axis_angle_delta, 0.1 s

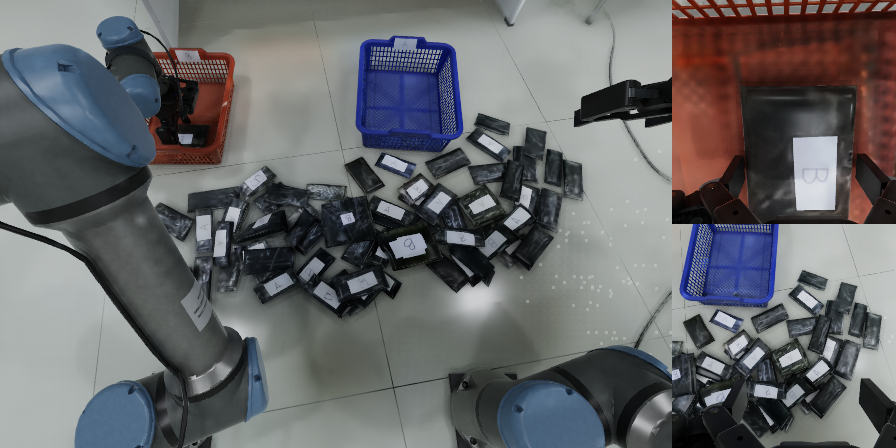R 377 -367 409, 46 -1 -89, -2 -100 1, 88. L 666 417 14, 0 0 -100, -100 1 0, 88. Camera 73 -1 753, 41 0 -91, 0 -100 0

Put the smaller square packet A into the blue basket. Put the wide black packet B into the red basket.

right position: 0.7 0.1 -2.8; rotation: 0.16 0.40 -0.90 6.4
left position: 0.4 0.0 3.8; rotation: 0.31 -0.69 -0.65 0.1
